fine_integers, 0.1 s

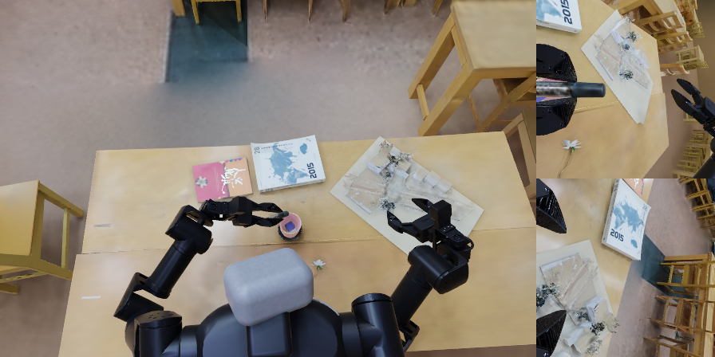R 381 -455 243, 76 29 -59, 36 -93 1, 92. L 383 -61 212, -1 -90 -44, -99 7 -12, 19. Camera 27 -9 1383, 39 -2 -92, -8 -100 -1
38061,-45482,24272,-26176,-4926,-13387,9240,38335,-6076,21232,14400,-16538,10266,1902

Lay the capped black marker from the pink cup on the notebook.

38061,-45482,24272,-26176,-4926,-13387,9240,39691,-4391,20336,15400,-17944,9072,796
